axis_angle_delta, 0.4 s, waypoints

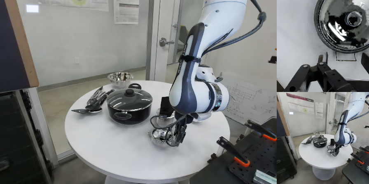R 372 111 25, 7 9 -99, 69 -72 -1, 58. Camera 37 552 518, 74 -51 -45, -56 -83 3

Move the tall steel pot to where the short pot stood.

position: 2.9 -2.8 12.2; rotation: 0.00 0.00 1.00 14.8
